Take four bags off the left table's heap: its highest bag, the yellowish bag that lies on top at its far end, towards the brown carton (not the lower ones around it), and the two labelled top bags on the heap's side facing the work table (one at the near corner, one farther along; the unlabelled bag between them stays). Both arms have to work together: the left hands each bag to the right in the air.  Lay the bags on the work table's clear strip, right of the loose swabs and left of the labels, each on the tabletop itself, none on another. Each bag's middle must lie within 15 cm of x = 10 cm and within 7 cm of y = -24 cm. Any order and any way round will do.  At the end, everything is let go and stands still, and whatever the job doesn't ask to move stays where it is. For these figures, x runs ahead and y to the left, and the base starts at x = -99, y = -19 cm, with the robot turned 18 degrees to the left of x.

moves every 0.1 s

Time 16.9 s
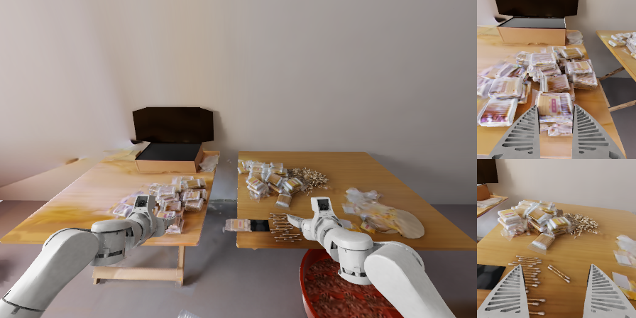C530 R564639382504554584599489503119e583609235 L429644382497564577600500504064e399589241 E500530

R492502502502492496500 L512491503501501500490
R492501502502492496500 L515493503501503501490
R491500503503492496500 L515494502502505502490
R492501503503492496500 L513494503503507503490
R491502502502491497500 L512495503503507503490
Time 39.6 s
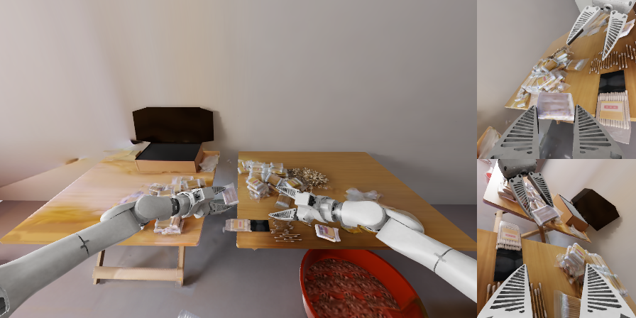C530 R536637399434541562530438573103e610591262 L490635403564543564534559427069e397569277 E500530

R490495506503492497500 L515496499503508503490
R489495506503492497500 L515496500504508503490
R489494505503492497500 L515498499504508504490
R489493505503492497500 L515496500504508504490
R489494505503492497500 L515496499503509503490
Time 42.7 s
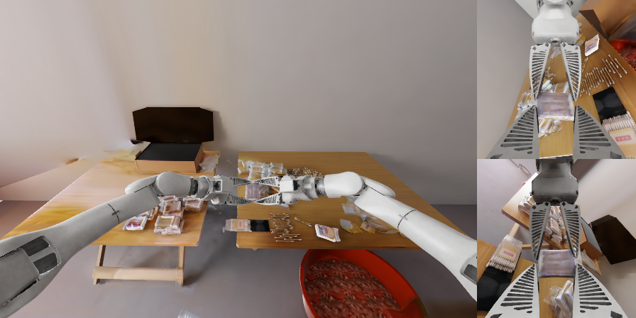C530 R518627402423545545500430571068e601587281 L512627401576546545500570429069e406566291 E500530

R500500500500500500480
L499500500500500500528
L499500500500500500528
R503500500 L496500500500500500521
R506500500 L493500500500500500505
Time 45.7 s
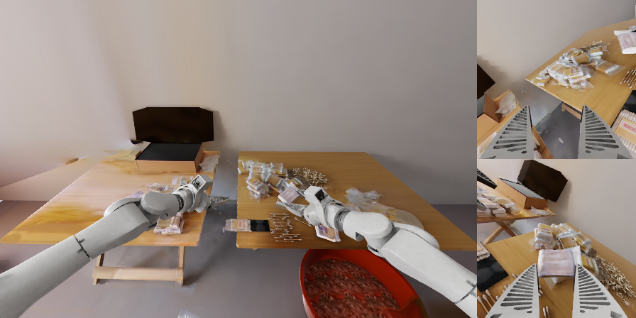C530 R555632398467542585578462549068e610595246 L480629408541544580571540441095e397573271 E500530

R514508495496512505490 L489505502496490496500
R514508495496511505490 L490506501495491495500
R513507495496511505490 L490506501495491495500
R514507495495512506490 L489506502496490496500
R513508495495512506490 L491507501495490496500
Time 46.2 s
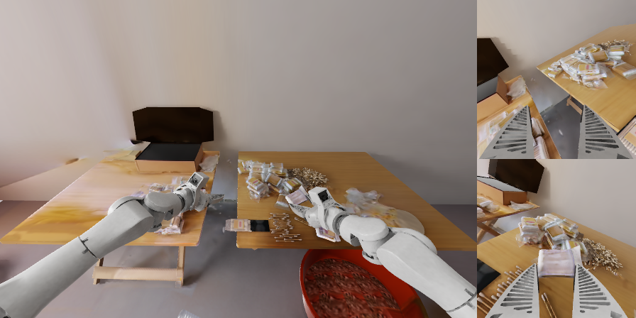C530 R561635397479544587589471536068e604600243 L474630410531547583582532452095e399577270 E500530

R513508496496512505490 L491506501495490495500
R513508495496512505490 L490505501496490495500
R513508495496511505490 L491507501495491495500
R513508495496511506490 L492507501495491495500
R513508495496512506490 L490506502495490496500
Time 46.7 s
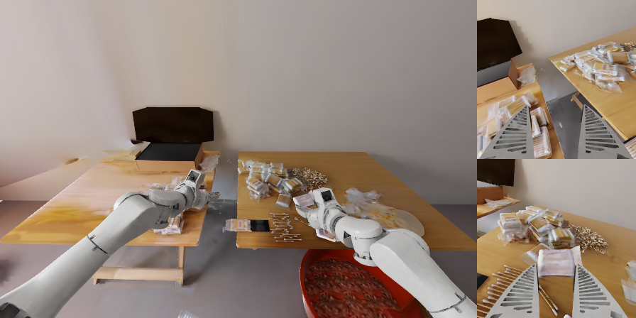C530 R569638395495549587597482516068e593605243 L468631412519551584592521467095e404583271 E500530

R513508495496512505490 L490506501495490496500
R512508496496511505490 L490506502496491495500
R512506497496511506490 L491506503496491495500
R512507497496512506490 L490508501495490495500
R512508497496512505490 L491507501495490495500
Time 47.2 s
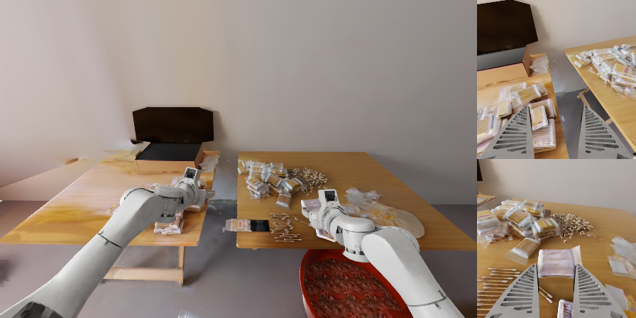C530 R576642393509555583599490496068e581609245 L461633413508556583598512483095e411589272 E500530

R511508497496512506490 L492506502496490495500
R511508497497511506490e480502508 L492505502496491495500
R510509497497511505490e482501508 L492506502495491495500
R513508497497511505490 L492506502496491496500
R506504499498506504490 L498504501497495497500
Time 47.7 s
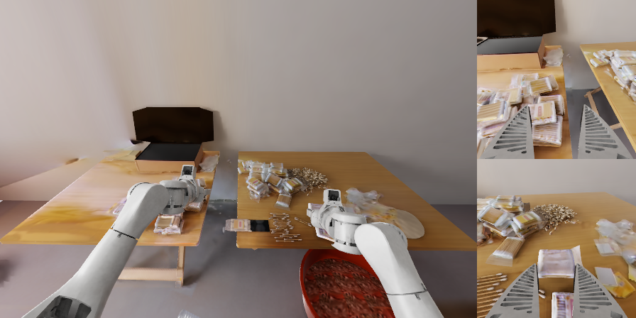C530 R581645392519561577597498478068e570610249 L456635414498561580600504499095e419593275 E500530

R504505499498504502490 L498504500497496497500
R508507498498505502490 L493503501498494497500
R508507498498505502490 L495504501498495497500
R507507498499503502490 L496505501498497498500
R506506498 L495504501498498499500
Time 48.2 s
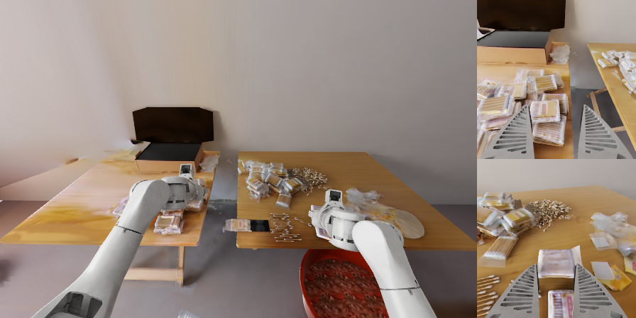C530 R584648392522563575596500472068e567610251 L453637415494563577600501506095e422594276 E500530

R507506498500501501490 L495503500499498499500
R507507497 L496503500499498499500e496497502
R506507497 L496504500e494496501
R506506498 L493502501
R506506498 L495502500
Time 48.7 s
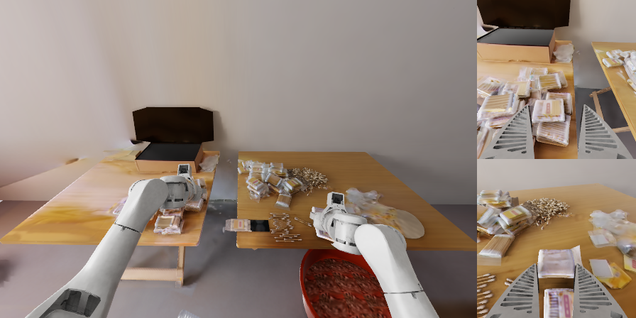C530 R586650391522563575596501472068e568610250 L450637415493564577600501509095e421593277 E500530

R506505498 L497503500
R506505498 L497503500
R507505498 L497503500
R506504498 L497503500
R506504499 L497503500
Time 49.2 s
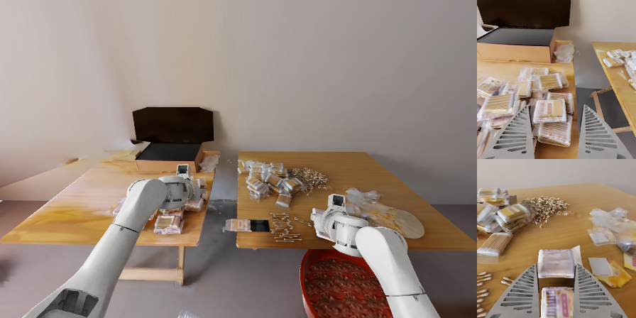C530 R587652391521563575596501472068e569610249 L450638416493564577600501508095e420592277 E500530

R505504499 L496503500
R505504499 L496503499
R505504498 L496503499
R504504498 L497503500
R504504498 L496502500
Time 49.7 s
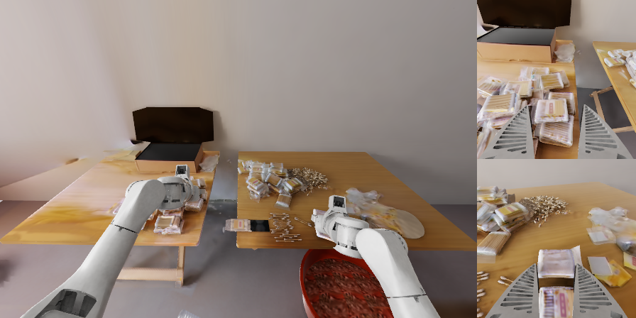C530 R587653391522563574596501471068e569610248 L449638416493564577600500508095e420592276 E500530

R504504499 L496502500
R504504499 L496502500
R504504499 L496503499
R504504498 L496503499
R503504498 L496503499
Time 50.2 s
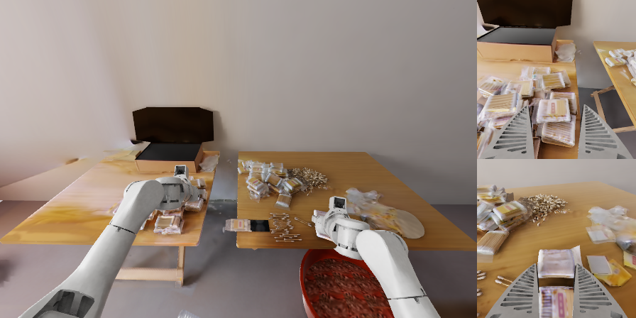C530 R588654391522563574596501471068e570610248 L447639416493564577600500508095e419592276 E500530

R503503499 L497502500
R502502499 L498502500
R502501499 L498502500
R502501499 L499501500
R502501499 L499501500
Le496497501
hold
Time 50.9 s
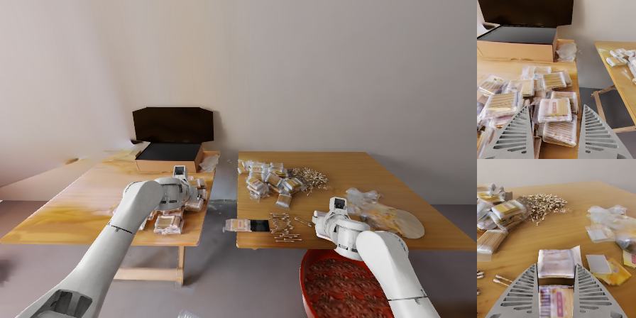C530 R589655390522563574596501471068e570610248 L447639416493564577600500509095e418592276 E500530

hold
hold
hold
R501501500500501500519 L501506501500500499489
R501502500500501500519 L502512503500500499489
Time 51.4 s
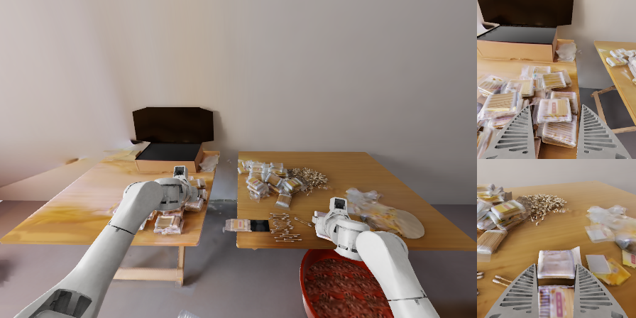C530 R589655391522563574596501471077e570610248 L447640416494564577600499509087e418591276 E500530

R500502500499500500515 L500513503500500500495
R500498500 L498512503
R499493500 L498512504
R497489501 L498511503
R495488501 L498509503
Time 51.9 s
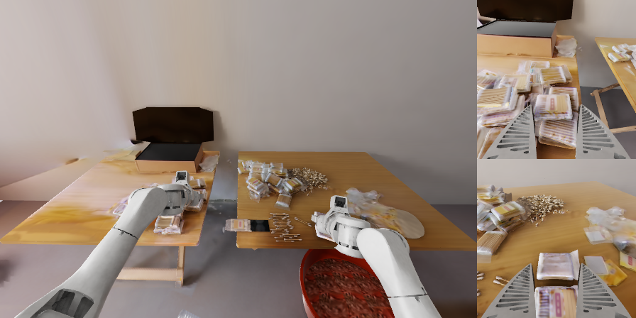C530 R589653390523564574596500471084e569610249 L447647418494564577600499508083e418591276 E500530

R493488502 L498506503
R492489502 L498503502
R489489503501499500500 L499501502500500500465
R487489503501497500500 L499501501500500501465
R488492503501497499500 L499500501500500501482
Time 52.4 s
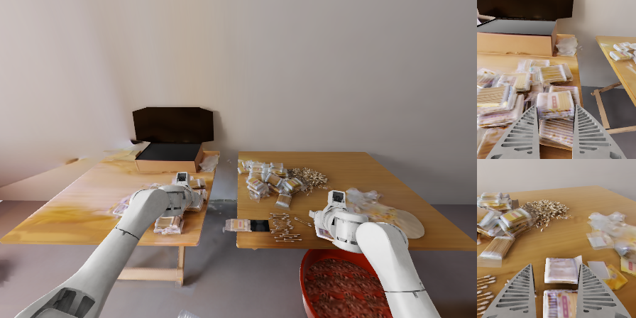C530 R585648391522563575596500472084e568610250 L447648418494564576600500508067e418591277 E500530

R488494503501495498500 L500498501500500500482
R488493503502493497500 L500495500500500500482
R490493503503491496500 L503491499
R490495503503490496500 L506487499
R491496502503490495500 L509487498
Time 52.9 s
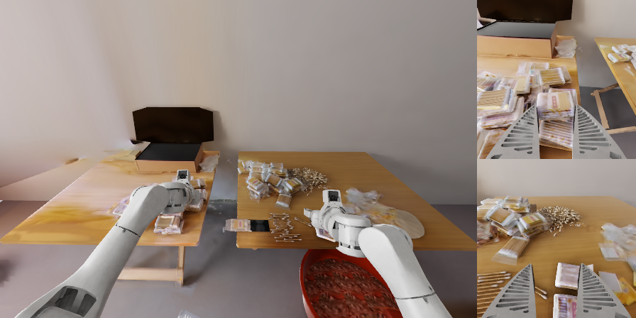C530 R579644393514558580599495486084e576609247 L448645418493564576600500509067e419591277 E500530

R490496502503490495500e529496492 L511489498
R489497502502490496500e529495493 L512491497501502501490
R489497502503490496500 L513491497501504501490
R488497502503490496500 L513494495502506502490
R489497501503490495500 L513496495503508503490
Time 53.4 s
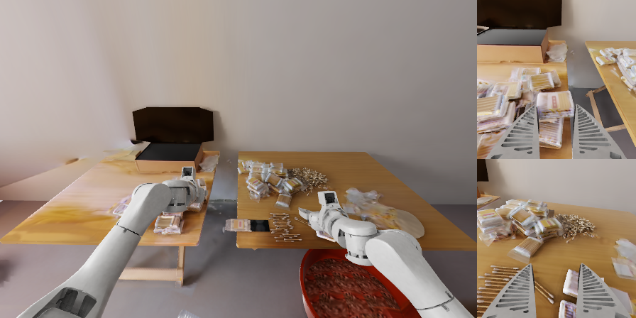C530 R574643394504554584599489502084e588607244 L455640417497563578600501504067e419591277 E500530

R489497502503489495500 L511497495504510505490
R489498502503489495500 L510496496504510505490
R490498502503490495500 L509496495504510505490
R489499502503490495500 L510496496504510505490
R490499503503490495500 L510497495504510505490
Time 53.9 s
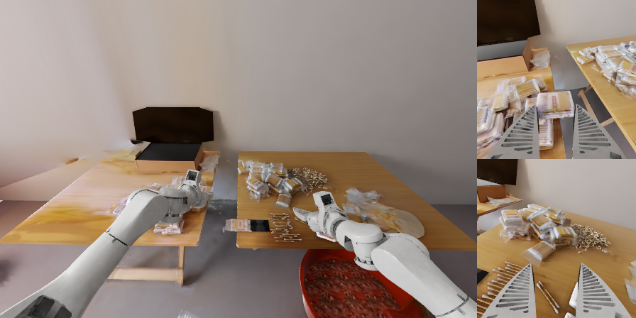C530 R567640396491548587595479522084e599603242 L463638414508557582598510483067e411588274 E500530

R490499503503490496500 L510497496505510505490
R490498503503490496500 L510498496505510505490
R489498502503490495500 L511498495504510505490
R489498503503490495500 L511498495504511505490
R489497504503490496500 L511498496504511505490
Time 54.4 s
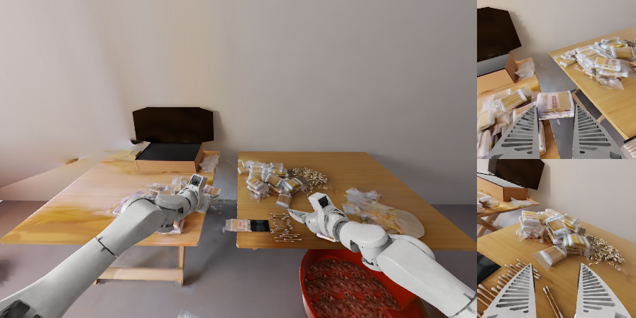C530 R561640396478545587588471537084e606598242 L470638412520552583592519466067e405583272 E500530

R490496505503490496520 L510497497505510505490
R489496505504490495520 L511496497505510505490
R489496505504490495510 L512497496504510505490
R489496504503490496500 L512496497505510505490
R490495505503490496500 L512496497505511504490
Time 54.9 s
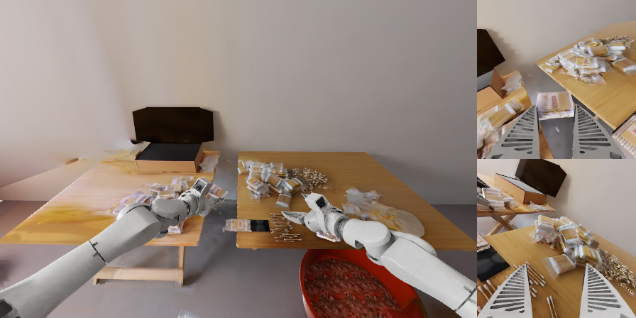C530 R556639397467542584578463550103e611595245 L476637410530548582583529453067e401579272 E500530

R490496505504490496500 L512497497504511504490
R490496505504490496500 L510497498504510505490
R489496505504490496500 L511497498505510505490
R489495506504491496500 L511498498505510505490
R489495505503490496500 L511498497504510504490
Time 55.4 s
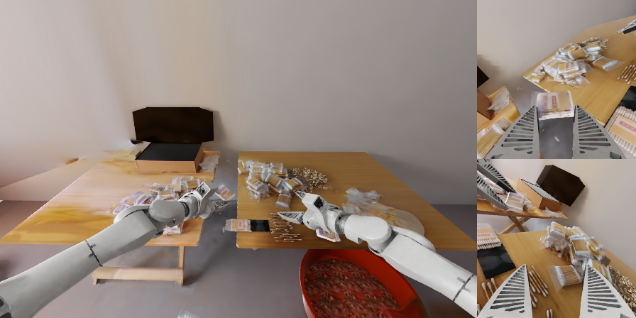C530 R549639399453541579564454562103e613592250 L484636407543545578569540439067e399575273 E500530

R489495505503490496500 L512497497505511504490
R490494506504490496500 L512497498505511505490
R488494506504490496500 L511498498504510505490
R489494506504490496500 L512496498505510504490
R488494506504490496500 L512497497505510504490
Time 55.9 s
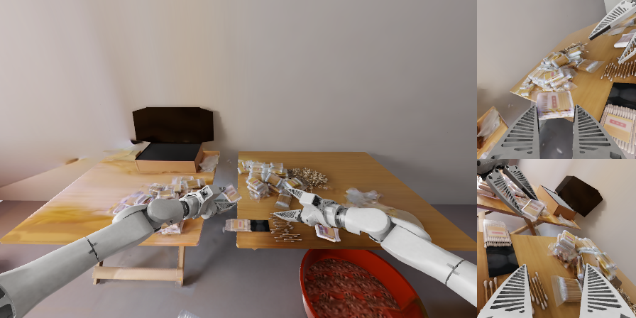C530 R544638400442541571547446569103e612591256 L491636405555543572552550431067e398572276 E500530

R488493505504490496500 L512498497504510505490
R488493505504490496500 L513497498504511505490
R488493506504490496500 L513496499505511504490
R488493506504490496500 L513496498505510504490
R487492505504490496500 L514496497504510504490
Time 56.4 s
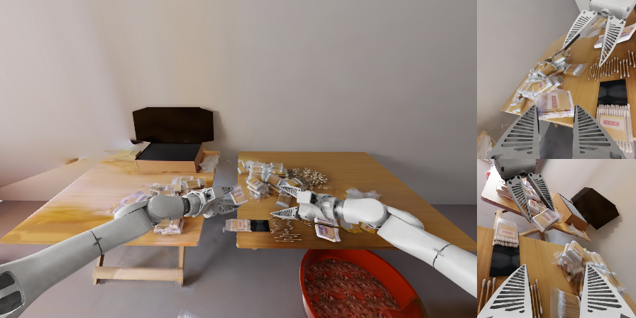C530 R538637401433542562529439573103e610590265 L498636403564543564534558426067e400570280 E500530

R487492505504490497500 L514495498504511504490
R487492505504490497500 L514495499505511504490
R488491505504490496500 L514493499505511504490
R488490504504490496500 L514493499504510504490
R492491504503494498500 L508494501503506502490
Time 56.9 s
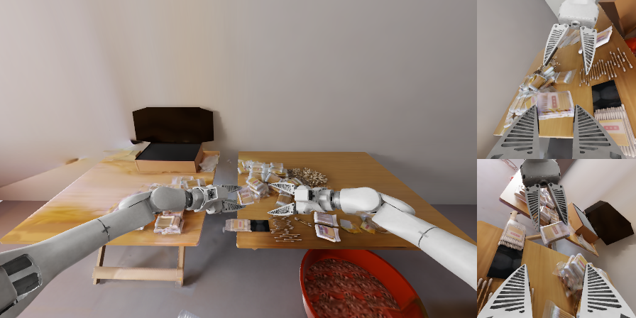C530 R532635401426543552512433573103e606588274 L505634402572544554516565426067e403568286 E500530

R491490503503495498500 L508493501503507503490
R488492501503492497500 L511494499504509504490
R486489502502494498500 L513489501504508503490
R486487504502497499500 L513490501502506502490
R486491502501497499500 L513490501502504502490
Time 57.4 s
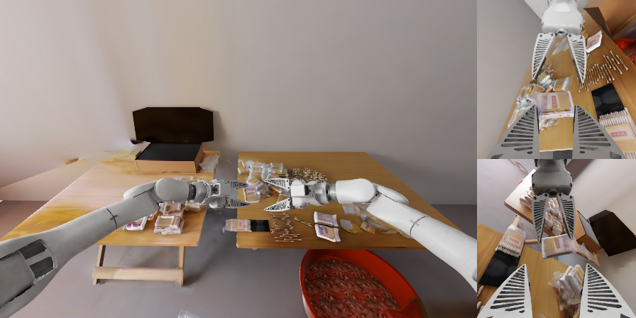C530 R527631402423544547503430572103e604587279 L510630402575545548504569428067e406566291 E500530

R486492501500497499500 L513491500502504502490
R487490502501498499500 L513492499502504502490
R489492502 L511493500501503501490
R491495501 L509495500
R495498501 L505497500
